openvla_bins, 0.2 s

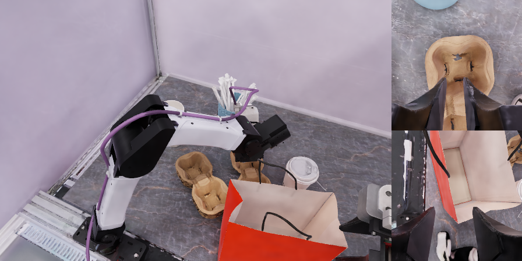R 245 185 416, -68 11 72, 39 -78 49, 50. L 155 70 803, 8 -5 100, 99 -8 -8, 22. Camera 733, 0 -67 -74

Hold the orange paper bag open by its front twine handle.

128 128 128 128 128 128 149 133 137 122 111 122 130 186
